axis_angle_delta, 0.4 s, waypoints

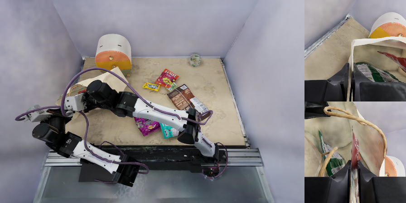R 220 302 313, 32 88 -34, 70 2 71, 9. L 201 437 237, 93 36 -8, 35 -79 51, 4. Camera -108 12 857, 48 0 -88, 0 -100 0

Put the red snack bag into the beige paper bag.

right position: -0.2 0.2 0.0; rotation: 0.37 -0.24 0.90 1.0; gripper: 0.4
left position: 0.0 0.1 0.0; rotation: -0.63 -0.22 0.74 0.2; gripper: 0.0
